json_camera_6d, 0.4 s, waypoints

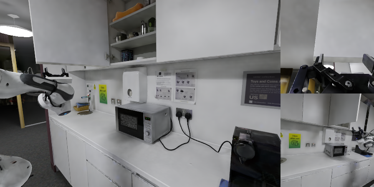R -582 -172 870, -40 -86 32, 72 -9 69, 88. Camera 533, -2 -99 -13
{"arm": {"position": [-0.582, -0.172, 0.870], "rotation": [0.564, -0.507, -0.652, 0.720, -0.086, 0.689], "gripper": 0.088}}

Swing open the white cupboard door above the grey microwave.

{"arm": {"position": [-0.585, -0.168, 0.859], "rotation": [0.567, -0.511, -0.646, 0.709, -0.095, 0.699], "gripper": 0.088}}
